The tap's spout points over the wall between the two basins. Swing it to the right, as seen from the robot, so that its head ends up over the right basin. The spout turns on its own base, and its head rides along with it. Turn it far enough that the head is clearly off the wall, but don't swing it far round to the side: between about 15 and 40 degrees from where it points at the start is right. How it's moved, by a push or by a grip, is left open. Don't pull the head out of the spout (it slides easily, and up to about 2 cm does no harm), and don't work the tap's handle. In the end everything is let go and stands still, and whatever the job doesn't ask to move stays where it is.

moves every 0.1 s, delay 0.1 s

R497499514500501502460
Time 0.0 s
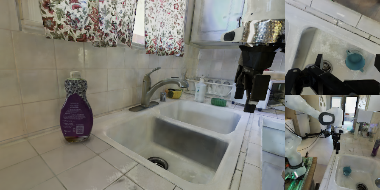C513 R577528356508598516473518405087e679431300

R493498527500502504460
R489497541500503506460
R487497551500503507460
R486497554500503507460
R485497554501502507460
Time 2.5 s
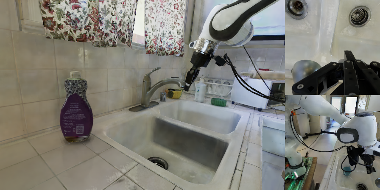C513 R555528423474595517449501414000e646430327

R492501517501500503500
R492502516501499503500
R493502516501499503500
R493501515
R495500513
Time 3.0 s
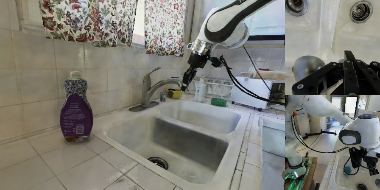C513 R553529427473595517448500415000e643431329

R496499510
R497499509
R498499507
R498499507
R499499507
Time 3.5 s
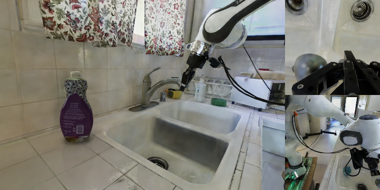C513 R552529428472595517448500415000e642431330

R499499506
R499499504
R499500502
hold
hold
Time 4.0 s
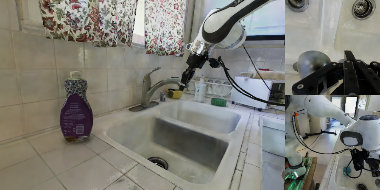C513 R552529430471594517449500414000e642432331

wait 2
R500499508500502500500
R500499517
R505500523500500500500
R510501525500497500500
R517502528499491499500
R522501530499485499500
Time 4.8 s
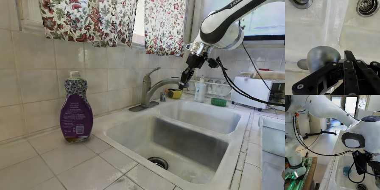C513 R554529437469593518451501413000e640433334

R524500534498481498500
R524500535498479498500
R517500527498484498500
R513501525499486498500
R509501521499487499500
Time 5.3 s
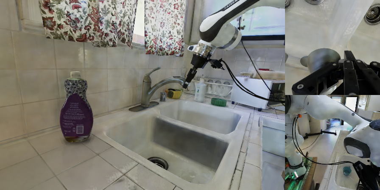C513 R562529449467594511471501404000e638436340

R507500518498487499500
R507500517498489499500
R505500511498492499500
R504500509498494499500
R503499507498494499500
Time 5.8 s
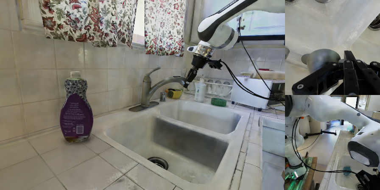C513 R564529455465594508483502402000e636438345

R503499507498494499500
R503499508498494499500
R503499508498494499500
R503499507497495499500
R502499504497496499500
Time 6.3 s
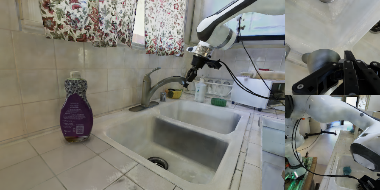C513 R565529458465594506489502401000e635440347

R501499502498498499500
hold
R500499498
R500499497
R501499497
R501500497
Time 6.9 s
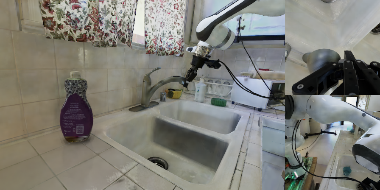C513 R565529459466594505491502400000e634441349

R501500497
R501500498
hold
hold
hold
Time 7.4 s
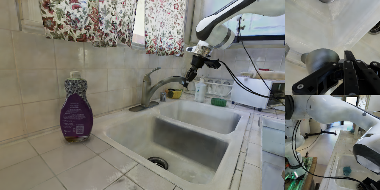C513 R565529459466594503491500400000e635441349

hold
R504494491
R506488483
R513471478
R521455473
R528443473499501500540
R534439476499502500540
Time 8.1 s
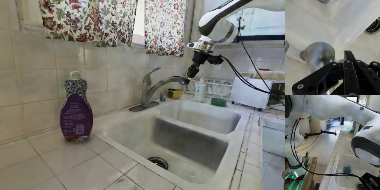C513 R567519455466594503493501400002e638438345

R534447481499502500540
R530458485499503500540
R522473489499503500540
R515484492499503499540
R509494494499502499540
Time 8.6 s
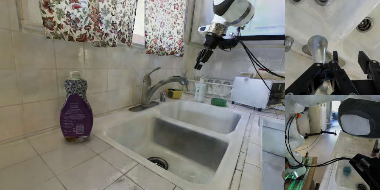C513 R577503452465594503493500400044e645434339

R505499495500502499539
R503500496500502499529
R503500496500502499521
R503500496500502500511
R503500496
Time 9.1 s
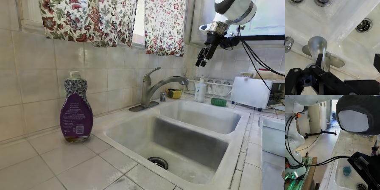C513 R578502451466594502493500400086e645433338

R502500496
R502500496
R501500496
R501500497
hold
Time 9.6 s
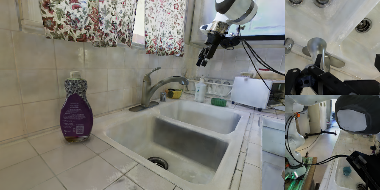C513 R578502450466594502492500400087e646433338

hold
R499501502
R499501503
R498500503
R499500503
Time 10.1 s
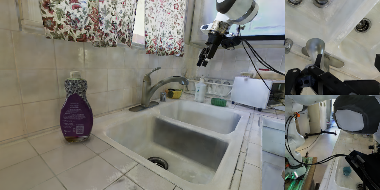C513 R578502450466594503492500400087e646433337

R499500502
hold
hold
hold
hold
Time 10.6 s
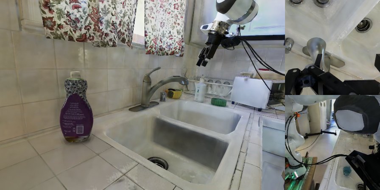C513 R578502450466594503492500400087e646433337

hold
hold
hold
hold
hold
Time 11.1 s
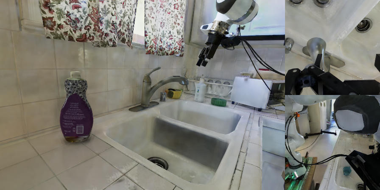C513 R578502450466594503492500400087e646433337

hold
hold
hold
hold
hold
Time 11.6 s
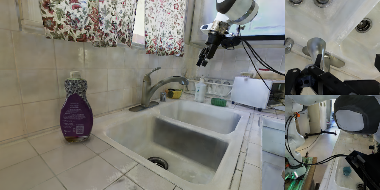C513 R578502450466594503492500400087e646433337

done
